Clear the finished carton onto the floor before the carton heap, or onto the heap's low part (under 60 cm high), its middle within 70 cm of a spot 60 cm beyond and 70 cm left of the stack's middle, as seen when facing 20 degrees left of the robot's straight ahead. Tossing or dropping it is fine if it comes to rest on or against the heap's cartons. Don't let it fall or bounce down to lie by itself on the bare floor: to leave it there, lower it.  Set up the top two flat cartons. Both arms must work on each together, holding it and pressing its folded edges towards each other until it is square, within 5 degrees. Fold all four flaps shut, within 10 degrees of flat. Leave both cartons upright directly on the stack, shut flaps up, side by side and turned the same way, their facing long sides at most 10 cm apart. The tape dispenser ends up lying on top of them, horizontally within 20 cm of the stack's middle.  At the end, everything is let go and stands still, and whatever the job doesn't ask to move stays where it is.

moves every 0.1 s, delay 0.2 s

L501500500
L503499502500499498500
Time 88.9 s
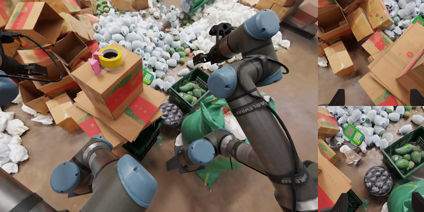C561 R562614376489587548598502519087 L385614342490587548598502518088

L505497504499497496500
L508495506498495494500
L511494507497493493500
L514493509496491492500
L517492511496490490500
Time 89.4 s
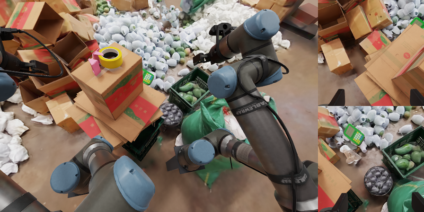C561 R562614376489587548598502519087 L387613343492588547598498521088

L519491512495489490500
L521491513494488489500
L523491513493487490500
L525491514492486490500
L527491514491485491500
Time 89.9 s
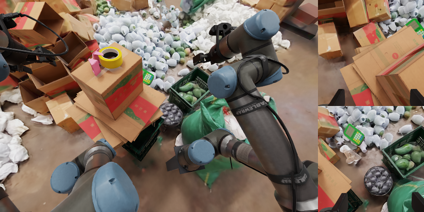C561 R562614376489587548598502519087 L396609349499592539591484539088

L529492515490485491500
L530493514490485492500
L531493513490484494500
L532493513490484496500
L532494512490484497500
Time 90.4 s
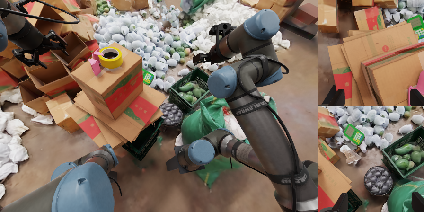C561 R562614376489587548598502519087 L408606354505596527578480560088

L532495511490485498500
L531496510491486499500
L531496509492487500500
L529497507493487500500
L528497506493488501500
